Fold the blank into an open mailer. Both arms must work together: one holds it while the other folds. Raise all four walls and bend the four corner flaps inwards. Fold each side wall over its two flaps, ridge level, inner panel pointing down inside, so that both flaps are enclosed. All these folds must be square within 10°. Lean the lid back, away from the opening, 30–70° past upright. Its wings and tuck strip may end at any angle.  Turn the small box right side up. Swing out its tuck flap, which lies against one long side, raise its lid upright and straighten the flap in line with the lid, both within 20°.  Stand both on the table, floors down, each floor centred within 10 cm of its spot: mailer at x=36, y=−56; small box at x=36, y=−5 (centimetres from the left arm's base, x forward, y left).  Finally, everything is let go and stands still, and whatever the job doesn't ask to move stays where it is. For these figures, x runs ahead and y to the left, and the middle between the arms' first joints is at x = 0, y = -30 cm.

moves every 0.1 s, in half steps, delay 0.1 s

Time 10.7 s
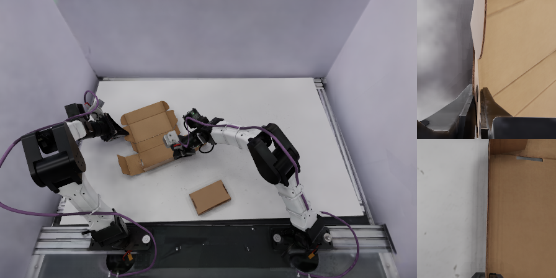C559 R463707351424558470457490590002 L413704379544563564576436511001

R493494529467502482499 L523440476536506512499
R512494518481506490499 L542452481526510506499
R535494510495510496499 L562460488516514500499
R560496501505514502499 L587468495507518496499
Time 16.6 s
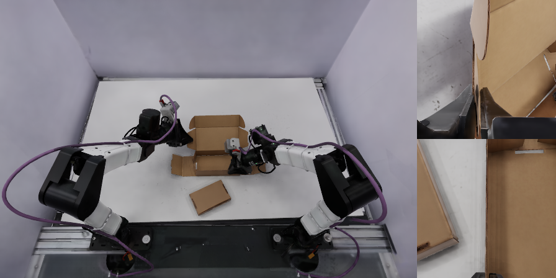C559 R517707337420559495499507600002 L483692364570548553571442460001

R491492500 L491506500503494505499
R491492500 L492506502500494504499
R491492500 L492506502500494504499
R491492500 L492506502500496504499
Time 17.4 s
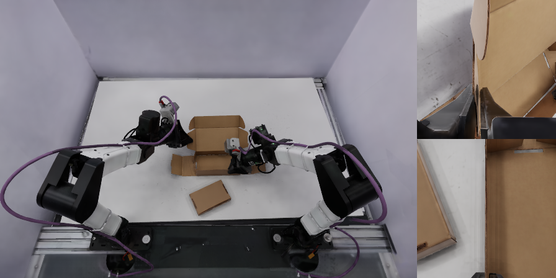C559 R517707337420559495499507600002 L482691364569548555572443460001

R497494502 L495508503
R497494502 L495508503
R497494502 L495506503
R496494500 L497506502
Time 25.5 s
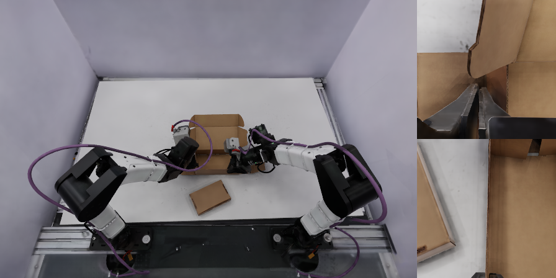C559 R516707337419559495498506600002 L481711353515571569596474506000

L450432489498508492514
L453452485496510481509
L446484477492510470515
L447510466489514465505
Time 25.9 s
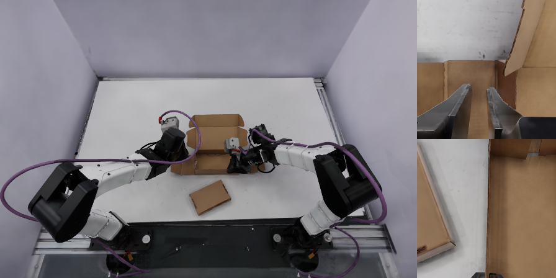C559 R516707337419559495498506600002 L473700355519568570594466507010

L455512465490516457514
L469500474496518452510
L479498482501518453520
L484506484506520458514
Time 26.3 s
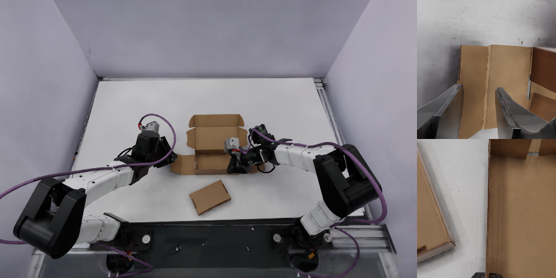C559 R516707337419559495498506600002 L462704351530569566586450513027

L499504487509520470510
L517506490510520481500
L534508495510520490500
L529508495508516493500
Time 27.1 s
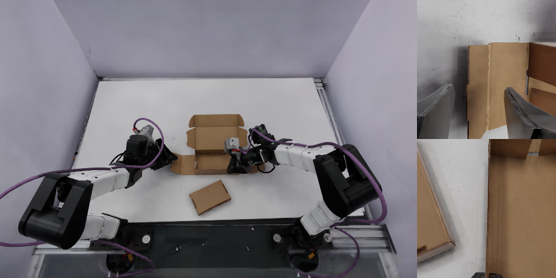C559 R516707337419559495498506600002 L464707351542563565580440506037

L516512491503504496493
L517510493503504496493
L519512494503504496494
L519512494
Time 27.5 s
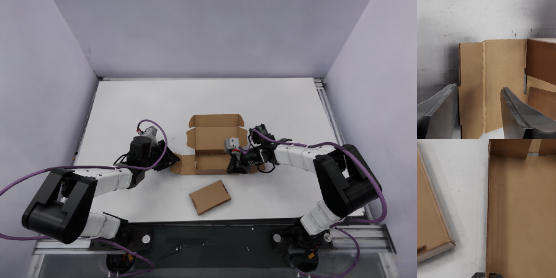C559 R516707337419559495498506600002 L466709351543563565580440505031

L512508493503502496469
L508504493503502496469
L505502493503502496480
L505502493
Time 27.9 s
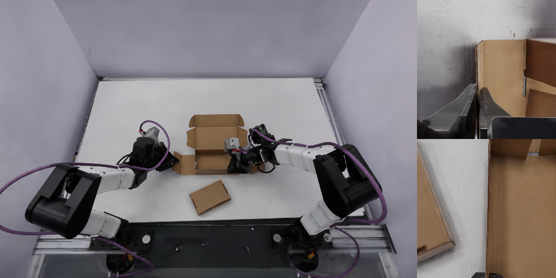C559 R517707337419559495498506600002 L467710351543563565580440505001

L505502493
L505500493
L505500493
L504500495
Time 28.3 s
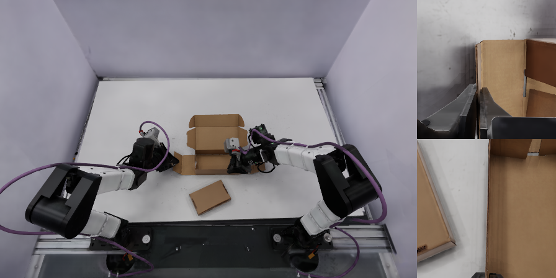C559 R517707337419559495498506600002 L467710350543562565580440505001

L503500496
L503500496
L503500496
hold
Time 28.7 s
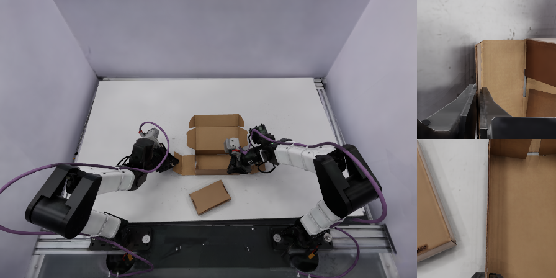C559 R517707337419559494498506600002 L467710350544562566579439504001

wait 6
L505488497500502512500
L508478498499502523500
L513466499499502535500
L516458500497502540500
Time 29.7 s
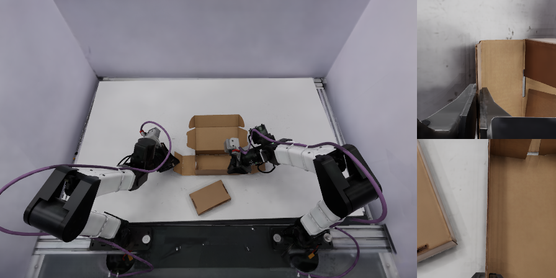C559 R517707337419559494498506600002 L469707350541564566583444503001

L512464500496500546500
R497498502 L506472494493498550500
R497498502 L504480491493496554500
R496498500 L502484492493496557500
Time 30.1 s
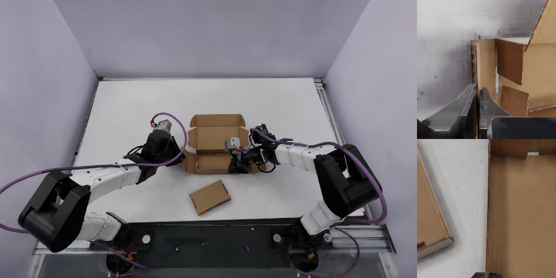C559 R517707338419559495498506600002 L476699351532568566590457500001

L498494492492494559500
L495502491490492560500
L495504491492492559500
L497502490492492559500
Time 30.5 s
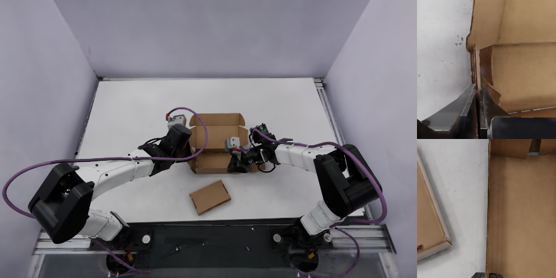C559 R517706338419558496498505600002 L482696352519573565597474501001

L498500492494492558500
L500500491494494558500
R503502498 L498502492494494556500
L502500492496494550500
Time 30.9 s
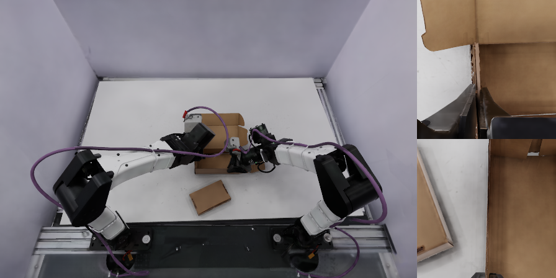C559 R517706338419558495498505600002 L487695352499577564600500501001

L496500493499494535514
L493496495501494522514
L488494495501494511512
L482490501501494511500
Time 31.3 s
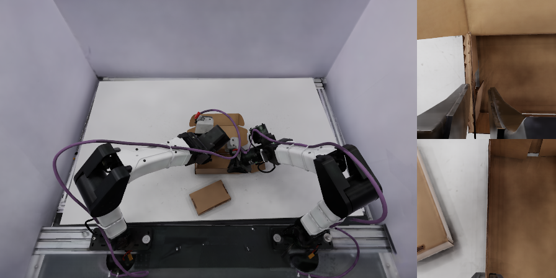C559 R517706338419558496498504600002 L490697350492578562599510500014

R503504496 L481490506503494510500
R503506496 L482490508503496510500
R503506496 L482492508503496510500
R503506496 L486468508503496510500
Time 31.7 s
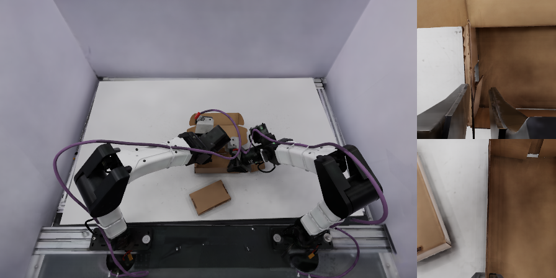C559 R516706338419558496498504600002 L489696350490578562599511501014

R503506496 L493442508504496507500
R503506496 L489438504498498497500
R503506496 L476448498495498487500
R503506496 L452474488485498474500
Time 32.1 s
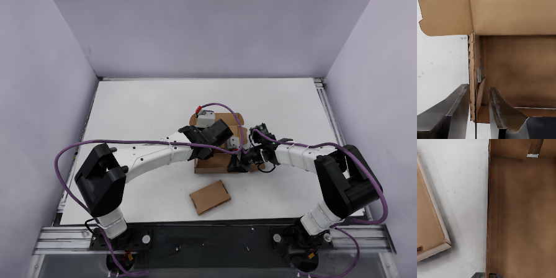C559 R516706338419558496498504600002 L489689351489577562599512503014

R503506496 L443484484482500460500
R503504496 L450500484487502448506
R503506496 L475512489495508441506
R503504496 L509526495502512437505
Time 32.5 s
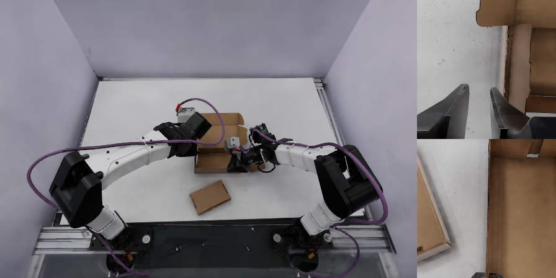C559 R516706338419558496498504600002 L477689349499583556599495509019

R503504496 L529530502507514434500
R503504496 L555522513514512444505
R502504499 L572508517523510455505
L583498525531506474514
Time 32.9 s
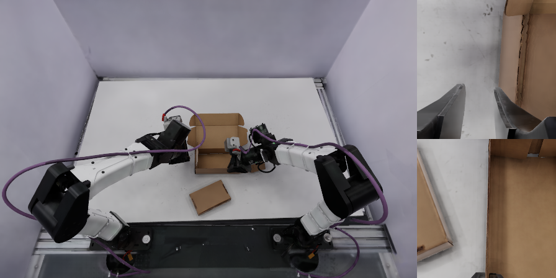C559 R517706338419558496498505600002 L477697347516582555596475509023

L579502522533502489511
L559518520531500510518
L534534520529494527511
L514534522532492537511
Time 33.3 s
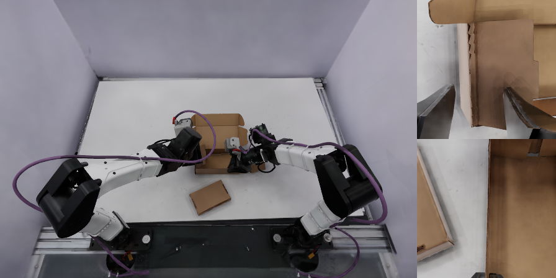C559 R517706337419558495498505600002 L487700348516576563597477502043

L506526527536492540500
R496496497 L501520527530494534493
R497496499 L496516525524496526491
R497496499 L498506524519498517493
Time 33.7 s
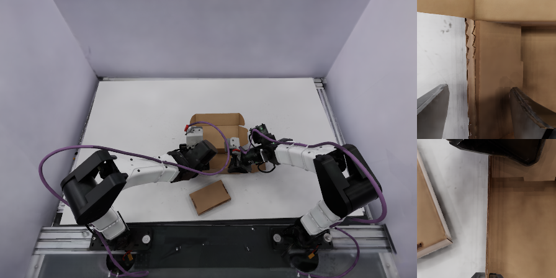C559 R517707338419559496498505600002 L487708349500571571600496504039

R497496499 L500500521516500512500
R497496499 L506498515513502507500
R497496499 L507498517511502503486
R497496499 L507498521509504500486
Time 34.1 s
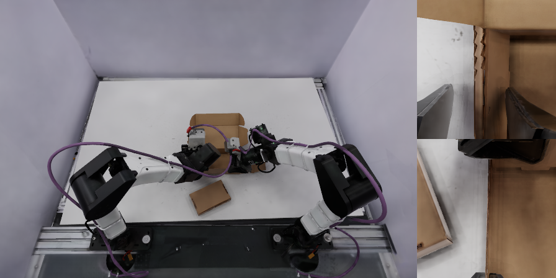C559 R517707338419559495498505600002 L486709350495568573600501505035

L504498519509504500478
L497496515506504499487
L497496511506504499491
L495498507
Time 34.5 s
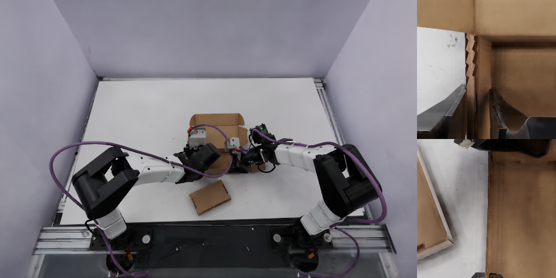C559 R517707338419559495498505600002 L487709351497567574600501504014

L495498507504502500487
L495498507504502500487
L498498508503502498492
L501498506504502495495
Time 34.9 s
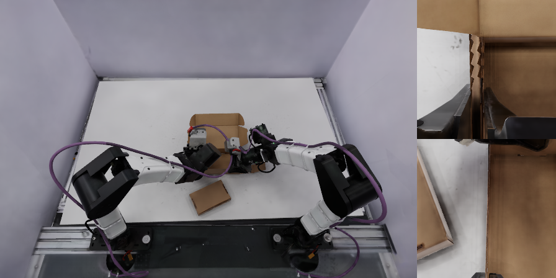C559 R517707338419559495498505600002 L486709351496566575600503503006

L501498506503500496495
L501498506503500496495
L500498504
L500498504
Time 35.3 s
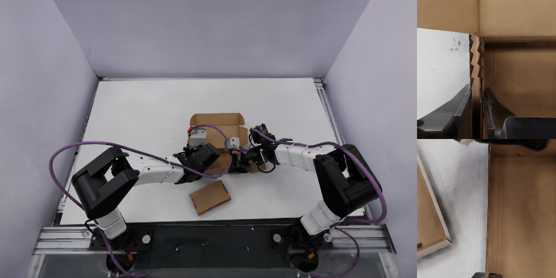C559 R517707338419559496498505600002 L487709352497566575600502502006

hold
R498498497
R498498497
R498498497
hold
R498498497
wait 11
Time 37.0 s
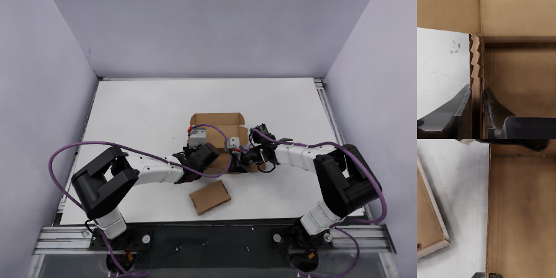C559 R517707338419559496499505600002 L486709352497566575600502502006

hold
R501500497498500501514
R501500497498500501513
R501500497498500501511
R505504504 L503498496
R505506504 L503498496
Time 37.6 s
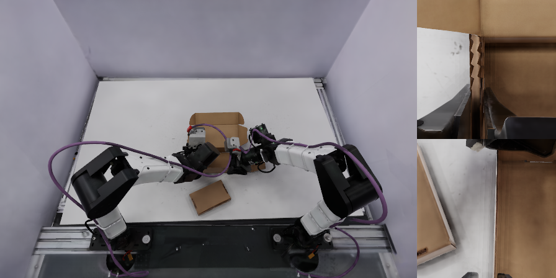C559 R516706337418557494497506600014 L486709352497566575600501503006

R506506506 L503498496
R519474505500504496500 L503498496
R532444508500508496500
R540440510496522497500
R540450514495536498500
R540476514489548497500 L496502500
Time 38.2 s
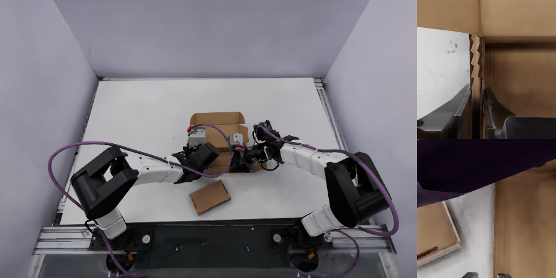C559 R519696337417555499502505600014 L487709352498565576600500503006

R543502515483556494500 L496502500
R545512523483562491500
R546506536490566490500
R545502544492568490500
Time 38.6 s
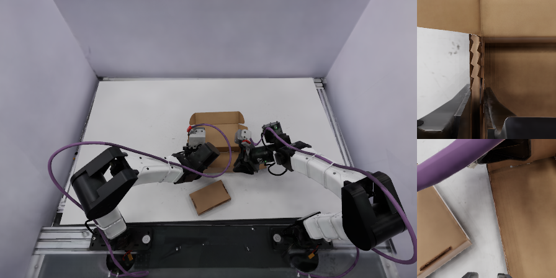C559 R522693335418556511523516596014 L487708352497565576600500503006

R547500547494570490500
R548502549492572490500
R550504548492572490500
R546510554492574490500
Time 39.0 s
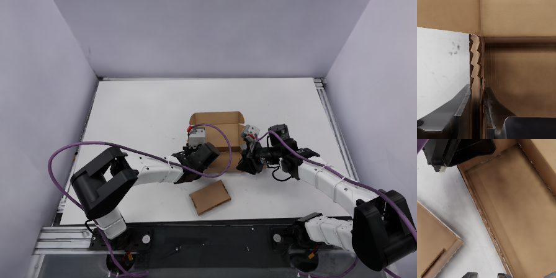C559 R526691337423558528547521586014 L487708352497565576600500503006

R544516558493574492500
R542522563495574491495
R540524563495572491495
R538518564497572490495
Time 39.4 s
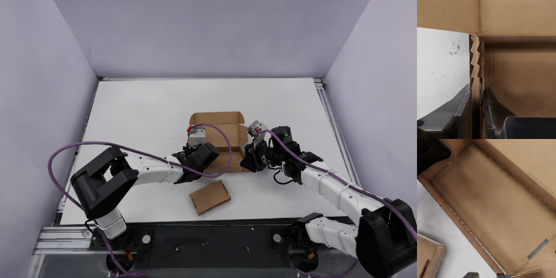C559 R530692341435562543569526567009 L487708352497565576600500503006

R540516567498574492500
R540516567498574492500
R541516569498574492500
R541514569500572491500
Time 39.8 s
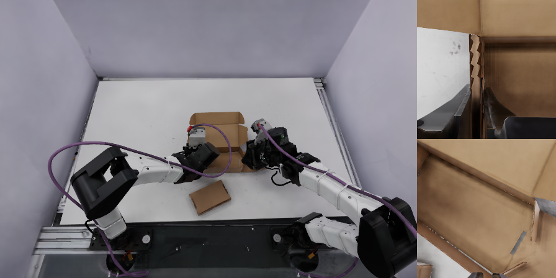C559 R532694344449567554585529545006 L487709352497565576600501503006

R537506566502566492500
R535496567505560493500
R533490567508556493493
R533492564507554492493
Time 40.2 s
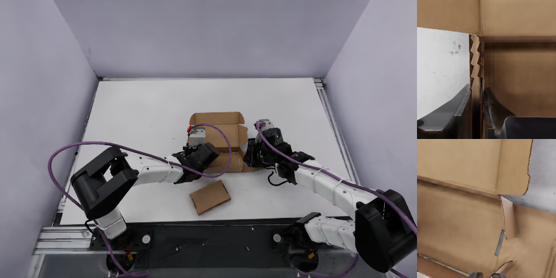C559 R535696348462570560592530523002 L486709352497565576600501503006

R534496557504552491500
R533498550506544490500
R531496542508534489500
R528496537510526490500
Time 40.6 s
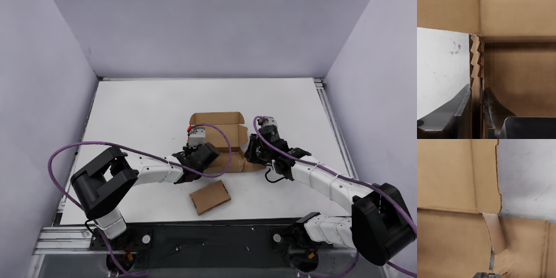C559 R536696351471572563595530509000 L486709352497565576600501503006

R524496535510520490500
R524494535510518490500
R522494536510516490500
R520494532510514490500
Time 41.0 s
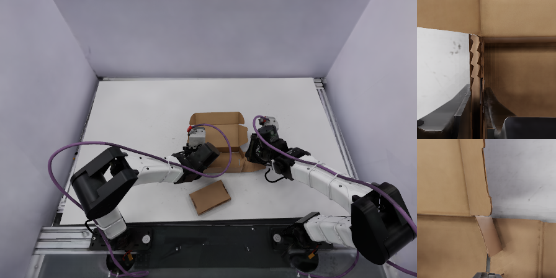C559 R537696352475572564596529505000 L486709352497565576600501503006

R517492527510512492500
R514492522509508495500
R511492515507506496500
R506494510505502497500
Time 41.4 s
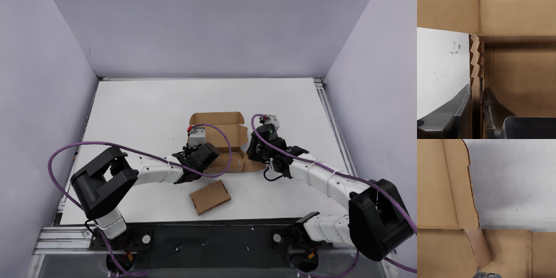C559 R538696354479571567596526502000 L486709352497565576600501503006

R503498505
hold
hold
hold
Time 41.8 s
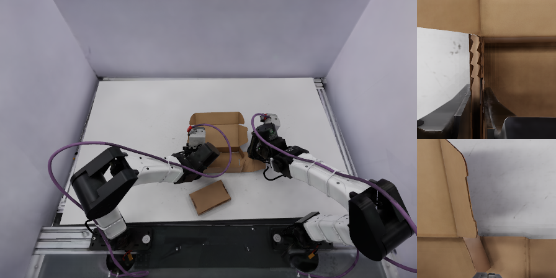C559 R539695355481570569597526501000 L486709352497565576600501503006

hold
hold
hold
hold
hold
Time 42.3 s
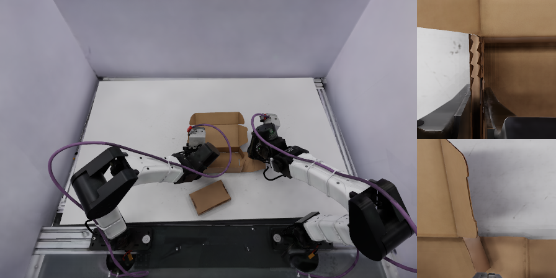C559 R539695355481570569597525502000 L486709352497565576600501503006

hold
hold
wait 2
R500522500498500505500
R503542501499500507500
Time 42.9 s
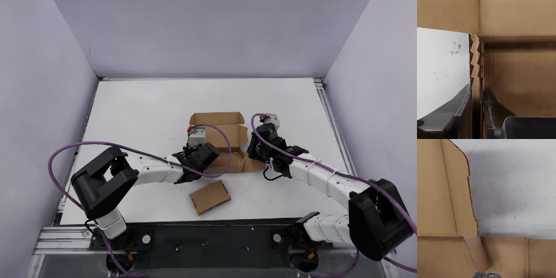C559 R539695355480570569597525502000 L486709352497565576600501503006

R503560501499500510500
R509578495496500509500
R502578495498500508500
R496570497501500506500
